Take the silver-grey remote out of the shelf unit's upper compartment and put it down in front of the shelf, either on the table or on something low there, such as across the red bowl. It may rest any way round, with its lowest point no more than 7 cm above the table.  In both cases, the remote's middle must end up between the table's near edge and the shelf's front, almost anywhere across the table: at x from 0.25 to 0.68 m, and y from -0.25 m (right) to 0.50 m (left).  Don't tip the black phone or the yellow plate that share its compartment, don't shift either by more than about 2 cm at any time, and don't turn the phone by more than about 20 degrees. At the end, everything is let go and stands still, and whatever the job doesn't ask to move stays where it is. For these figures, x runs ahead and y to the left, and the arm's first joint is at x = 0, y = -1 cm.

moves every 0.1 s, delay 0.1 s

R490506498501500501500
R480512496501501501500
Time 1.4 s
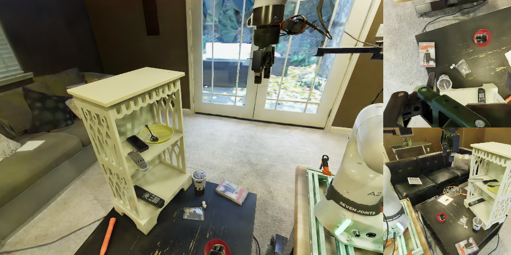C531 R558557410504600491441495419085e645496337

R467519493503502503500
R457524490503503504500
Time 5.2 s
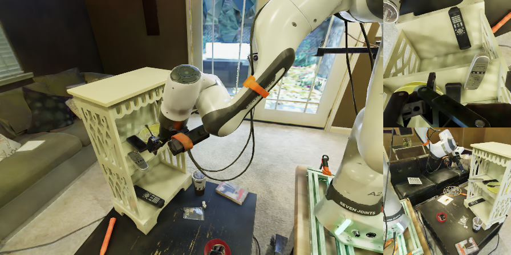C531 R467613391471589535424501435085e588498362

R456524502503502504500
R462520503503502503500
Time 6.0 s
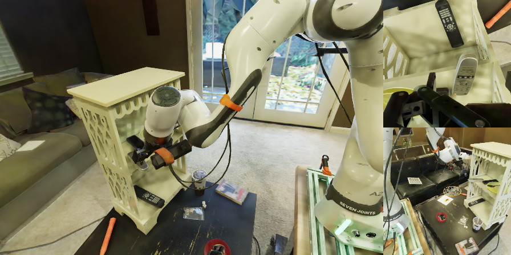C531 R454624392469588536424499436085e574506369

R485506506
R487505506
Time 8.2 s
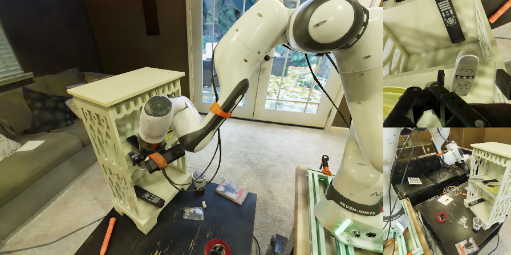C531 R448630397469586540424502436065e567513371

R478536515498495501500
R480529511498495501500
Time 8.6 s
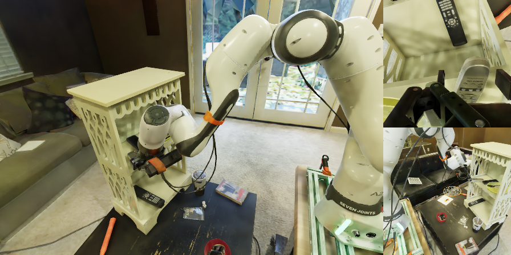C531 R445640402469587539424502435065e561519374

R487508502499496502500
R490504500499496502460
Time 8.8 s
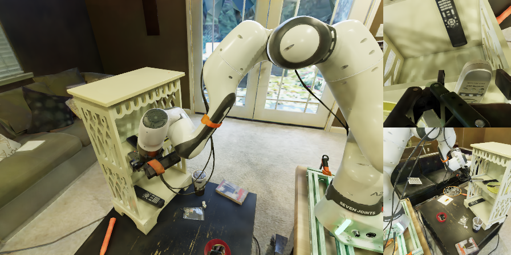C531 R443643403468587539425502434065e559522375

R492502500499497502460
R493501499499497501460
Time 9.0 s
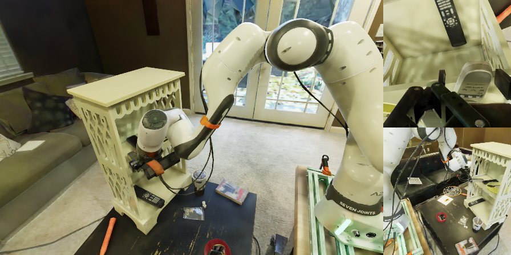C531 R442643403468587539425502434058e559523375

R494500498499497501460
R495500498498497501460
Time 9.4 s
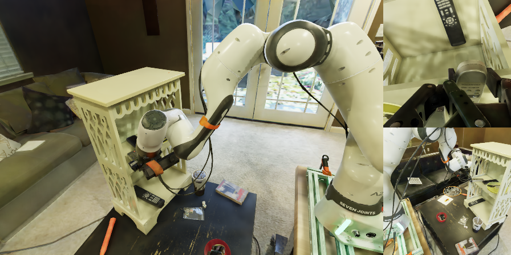C531 R442643403468586539425502434040e558523375

R497500499499497501460
R498495499
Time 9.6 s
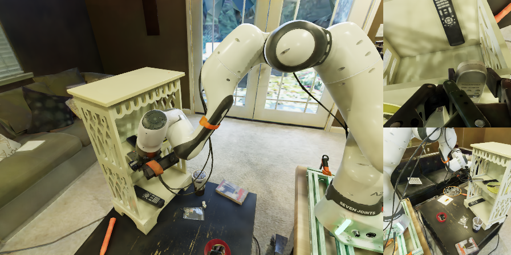C531 R441643403467586538426501433040e558523375

R499490500
R502481497
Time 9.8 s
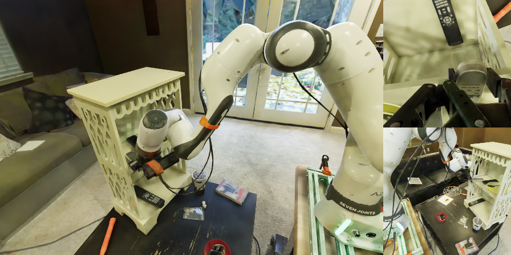C531 R441643403466586537426501432040e558523376

R505473495
R506474495
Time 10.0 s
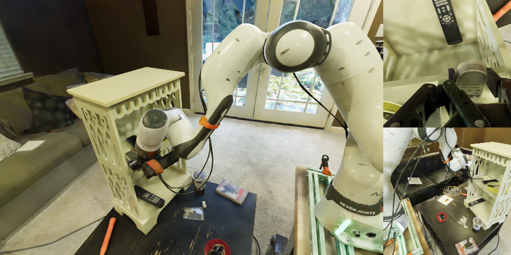C531 R440642403465586537427500432040e559523375

R508478495
R511486496
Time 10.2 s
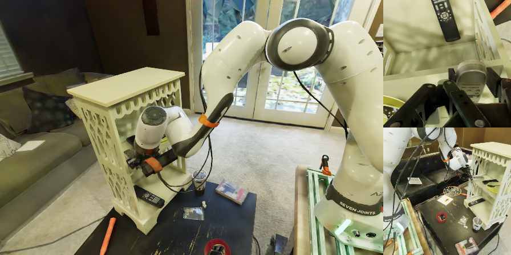C531 R439639402464586537427500431040e559522375

R513491496
R514494496499501498490
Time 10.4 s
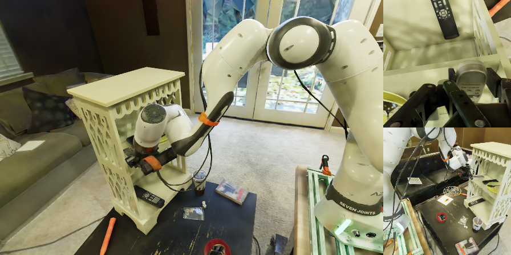C531 R438638402464585537427499431040e559521375

R514494496499501498490
R513493497
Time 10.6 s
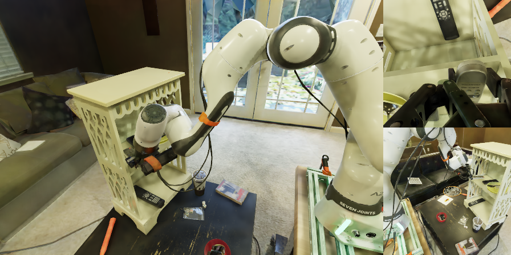C531 R439638402464586537427499431040e560521375

R510494499
R507495500
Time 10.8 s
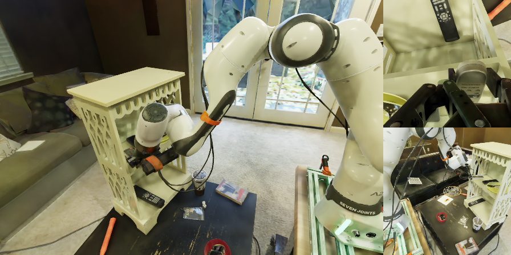C531 R441637401465586536427499431040e561520374

R504498501
hold
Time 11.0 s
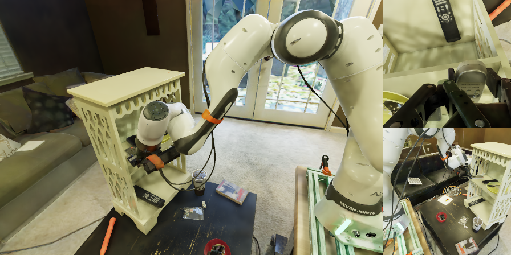C531 R442636401465586537427500432040e562518374

R499502501
R497502501
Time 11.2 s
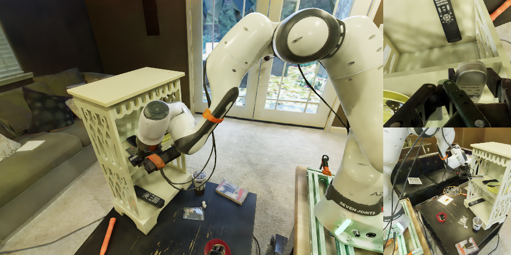C531 R443636401466586537427500432040e562518374

R497502501
R496502501
R496502500
R496502500
R496502500
R496502501
R496502501
R496502501
R497501500
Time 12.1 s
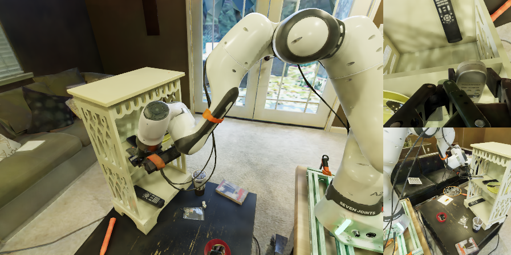C531 R442636401466586537427500432040e562518374

R497500500
hold
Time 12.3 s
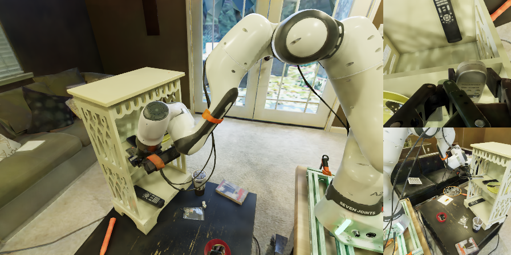C531 R442637402466586537427500432040e562519374

hold
hold
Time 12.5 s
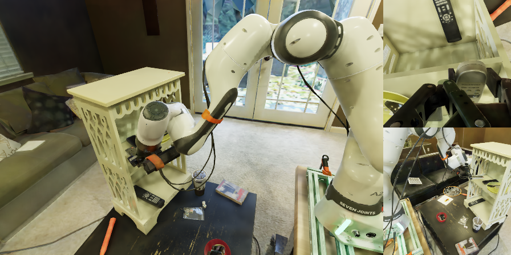C531 R442636402466586537427500432040e562519375

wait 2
R508500495
R515499490
R528499482
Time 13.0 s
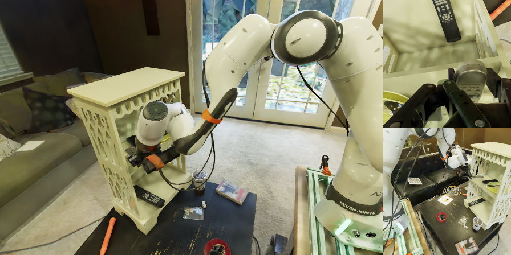C531 R442636401466586537427500432040e562519374

R540497475
R542493475
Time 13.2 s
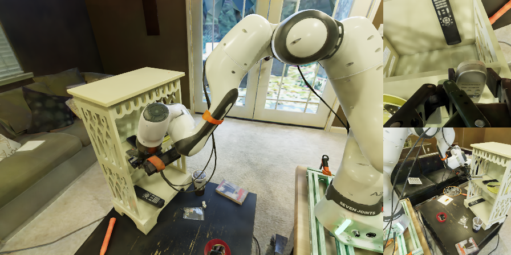C531 R445638398467587536427501431040e562518374

R547490474
R550490475
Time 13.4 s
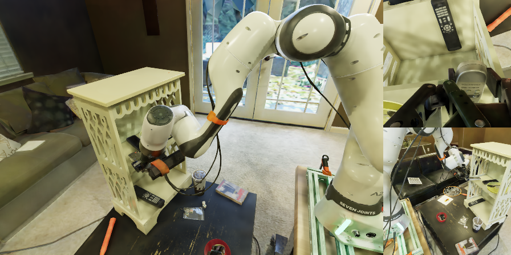C531 R449638394468587536428501431040e564515372

R554491474
R545492480
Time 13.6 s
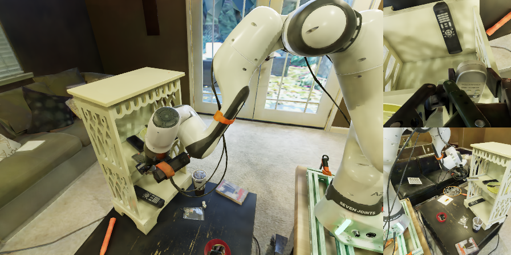C531 R454638391467587536428502431040e567512370

R544499480
R544506480500502503490
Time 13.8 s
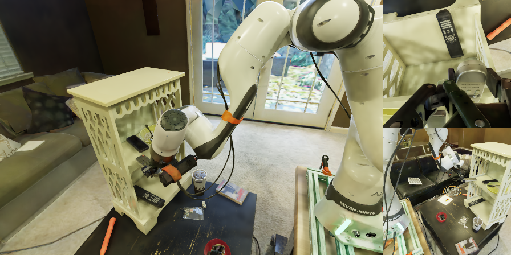C531 R458638389468587537427502431040e569510369

R546513477499501503490
R537510481499501502490
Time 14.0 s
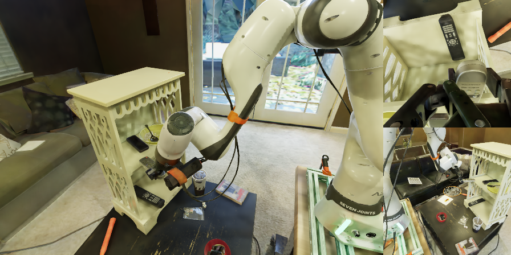C531 R464641385468587537427502431040e570509367

R533516484499501503490
R529521486499501503490
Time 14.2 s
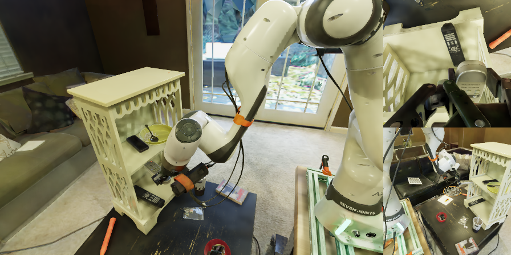C531 R468644383468587537427503431040e570508366

R529530486499501503490
R524525488498501503490
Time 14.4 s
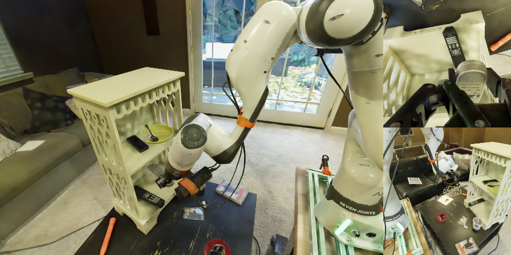C531 R472647382468586538427503432040e570509366

R519532488498501502490
R515537490497501502490
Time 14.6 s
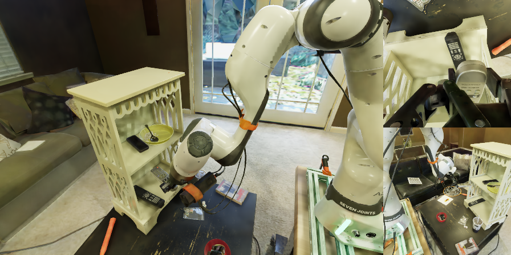C531 R474651381468586539427503432040e569509365

R514544490497500502490
R510535492497500502490
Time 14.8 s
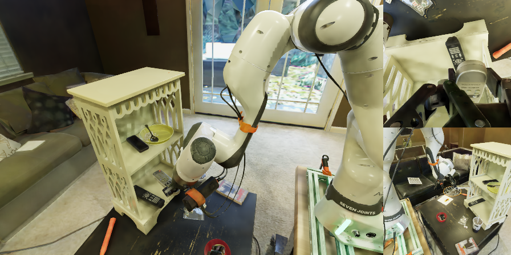C531 R477657379468586539427503432040e566512366

R505538494498500502490
R502540495498500503490
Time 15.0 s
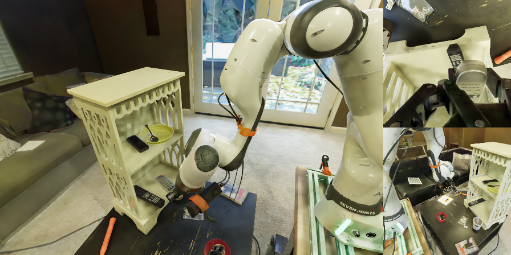C531 R478661379468587538427503432040e564514366

R501546496498500503490
R501538497498501502490
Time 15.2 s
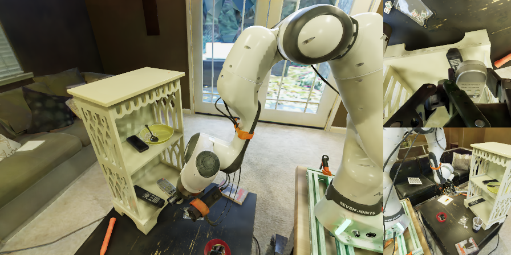C531 R478666378467587538427502432040e561517367

R500541498
R499542499
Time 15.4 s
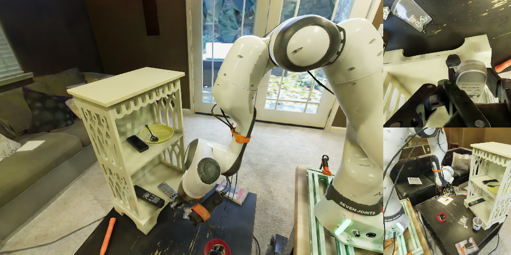C531 R479673378468587537427502432040e557521368

R499547499
R500537499
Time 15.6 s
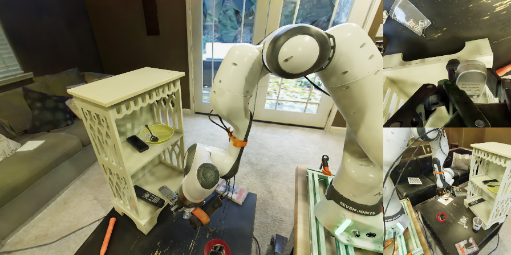C531 R479678378468587537427502432040e555525369

R500540498
R500542497
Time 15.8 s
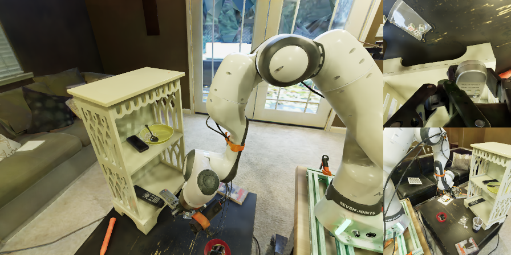C531 R479685378468587537427502432040e551530370

R500547497
R500538496
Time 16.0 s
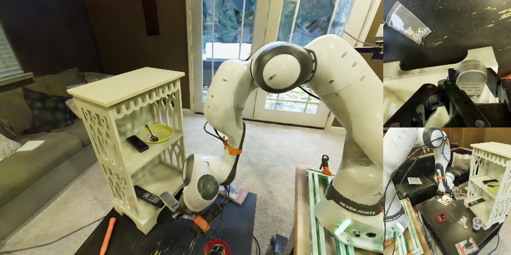C531 R479689378468587538427502432040e549534370

R500541496
R500543496e489537514
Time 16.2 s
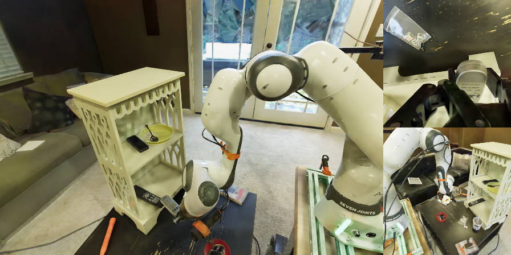C531 R479697378468587538427503432040e546540371

R500547497499500503490e490542517
R501538497498500502490
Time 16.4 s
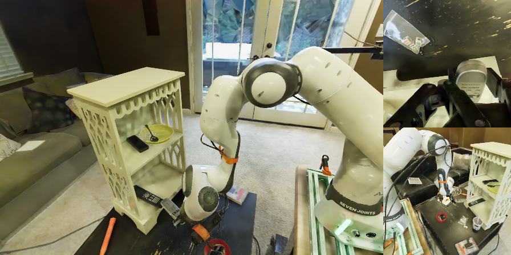C531 R479702378467586539427503432040e545545372

R502542498497501502490
R502543499497501502490
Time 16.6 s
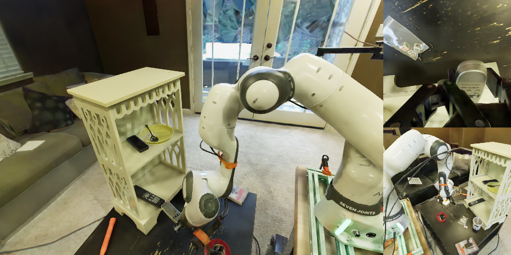C531 R480708377468587538427503432040e544550374

R501548499498501503490e496546518
R501539498498500503490e499538519
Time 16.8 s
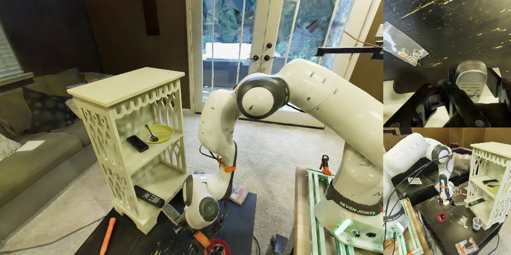C531 R479714378468586539427503432040e543555376

R502542497497501502490
R502545497497501502490
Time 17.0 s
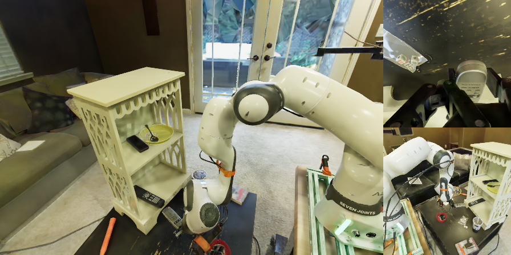C531 R480718378467586539427503432040e542559377

R501546498497500502490
R500537497498500502490e503539513
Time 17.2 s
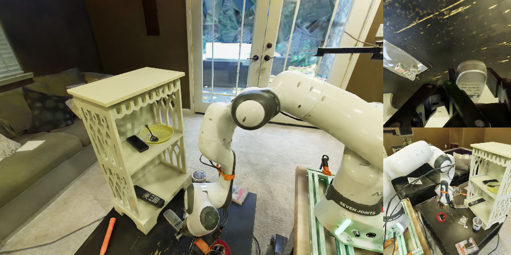C531 R480724378468586539426503432040e542565378

R500535496497500502490e505537514
R500531496497500502490
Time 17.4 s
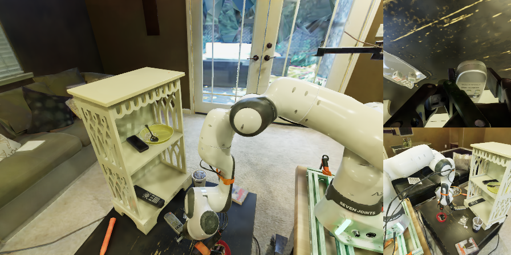C531 R480729378468586539426503433040e542570379

R501529498498499501490
R501525499
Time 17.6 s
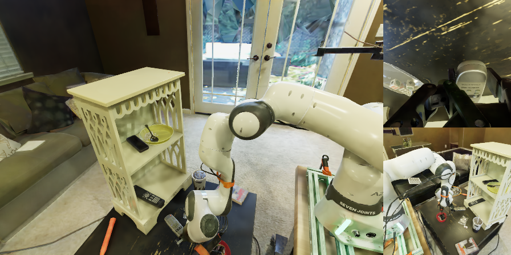C531 R480733378468586538425502433040e542574380

R501522497e506524509
R501518496498498501490e506520509
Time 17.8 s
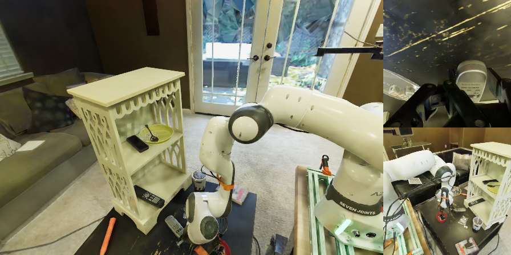C531 R480737378468586539425502434040e543578381

R501516496498498501490
R502513498498498501490
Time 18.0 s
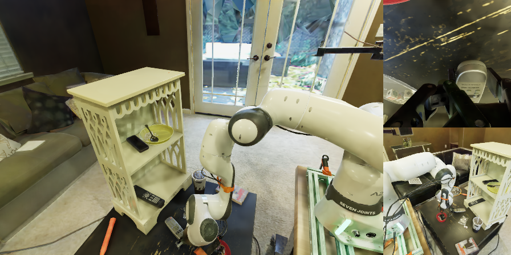C531 R480739378468586539425501434040e543581381

R502512498499497501490
R502511497499497501490
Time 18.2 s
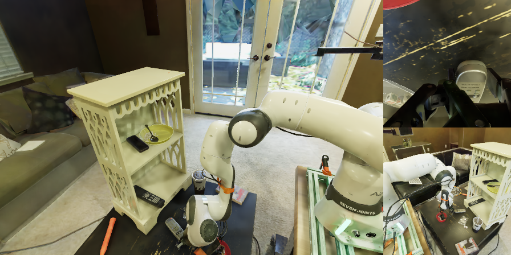C531 R480741378467586539425501434040e544583382

R502511496499497501490
R503509496
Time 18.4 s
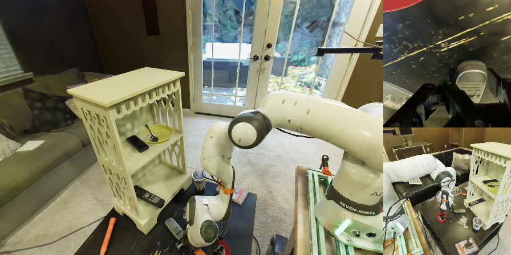C531 R479742378467586539425501434040e544584381

R503507496
R503504496
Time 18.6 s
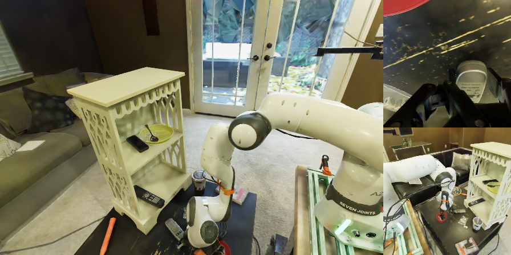C531 R479743378467586539425501433040e544585381

R503503496
R503502496
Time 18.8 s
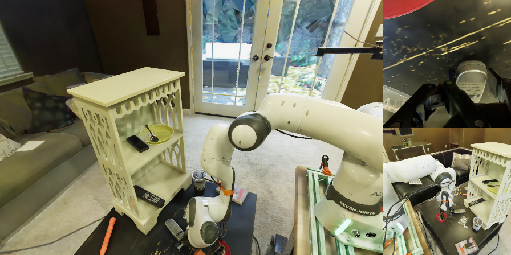C531 R479743378467586539425501433040e544585381

R503502496
R504502496
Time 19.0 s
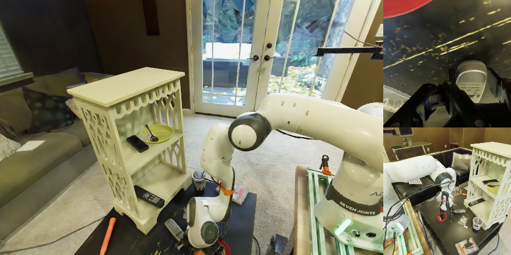C531 R479743378466586538426501433040e544585381

R504502497
R504501498
